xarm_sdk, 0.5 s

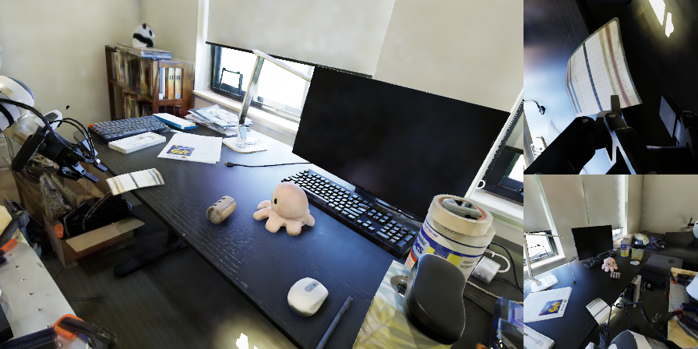R 372 384 16, 59 -57 -57, -41 40 -82, 43. Camera 43 -461 459, 73 53 -42, 64 -76 15
arm.set_servo_cartesian([372.4, 384.5, 16.4, -124.8, 0.0, -134.1])
arm.set_gripper_position(415)

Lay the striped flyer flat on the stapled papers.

arm.set_servo_cartesian([396.7, 363.8, 6.3, -125.4, 0.1, -134.1])
arm.set_gripper_position(413)
